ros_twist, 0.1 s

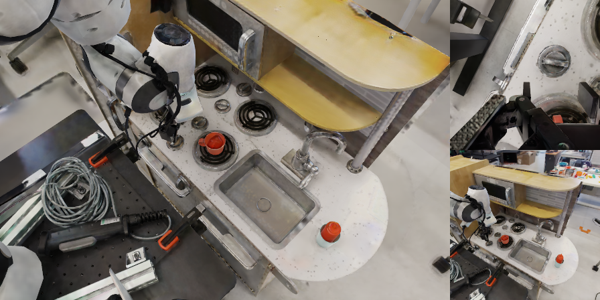R 482 127 96, -7 11 -99, 85 53 0, 55. Camera 242 -355 897, 33 38 -87, 76 -65 0

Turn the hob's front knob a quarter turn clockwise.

twist: {linear: {x: 0.002, y: -0.003, z: -0.003}, angular: {x: 0.00, y: 0.00, z: 0.00}}
gripper: {position: 0.056}
